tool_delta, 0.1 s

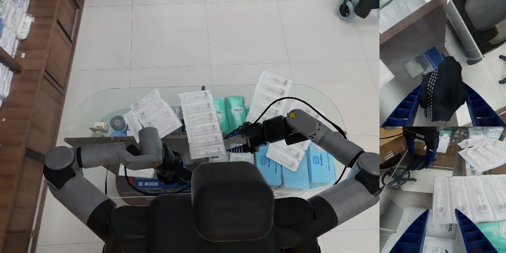R 164 1064 296, -82 57 -13, -15 0 99, 43. L -44 1120 188, 27 95 -14, -46 0 -89, 65. Camera 1134, 1 94 33, 100 -1 0

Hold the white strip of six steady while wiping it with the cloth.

R500500500500500500501 L500500500500500500459
